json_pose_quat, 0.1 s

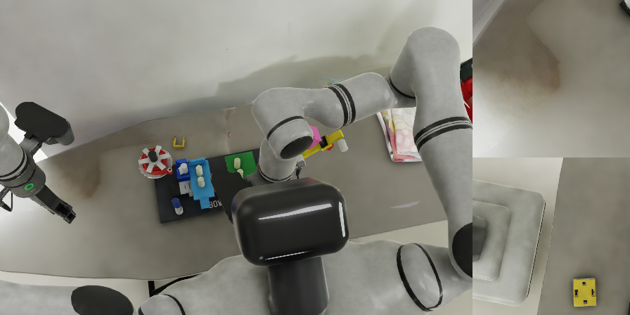R 211 -35 95, 0 0 -100, 97 24 0, 42. L 279 363 133, 0 0 -100, -64 -77 0, 33. Camera -61 85 870, 47 -9 -88, -20 -98 0
{"right": {"position": [0.211, -0.035, 0.095], "rotation": [0.001, 0.618, 0.786, 0.000], "gripper": 0.042}, "left": {"position": [0.279, 0.363, 0.133], "rotation": [0.001, 0.940, -0.342, 0.002], "gripper": 0.033}}

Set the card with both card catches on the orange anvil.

{"right": {"position": [0.210, -0.034, 0.090], "rotation": [0.002, 0.618, 0.786, -0.001], "gripper": 0.041}, "left": {"gripper": 0.034}}
